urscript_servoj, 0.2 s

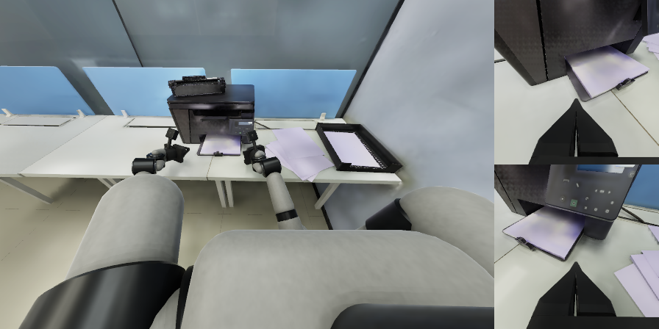R joints 14 -12 -27 -116 -26 47 -13, 598 57 52, 82 37 -43, 42 -91 1, 0. L joints 5 30 24 -108 12 33 -48, 602 358 59, 82 -39 -43, -43 -90 0, 0. Torso joints 522. Base. Camera 61 60 503, 70 0 -71, 0 -100 0
servoj([0.2421, -0.2140, -0.4751, -2.0174, -0.4544, 0.8282, -0.2185]) # right
rq_move(255) # right
servoj([0.0861, 0.5219, 0.4256, -1.8901, 0.2127, 0.5723, -0.8363]) # left
rq_move(255) # left
set_torso([0.522])
set_base([0.000, 0.000, 0.0000])

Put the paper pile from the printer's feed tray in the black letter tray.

servoj([0.2403, -0.2177, -0.4712, -2.0139, -0.4533, 0.8282, -0.2192]) # right
set_base([0.000, 0.000, -0.0005])
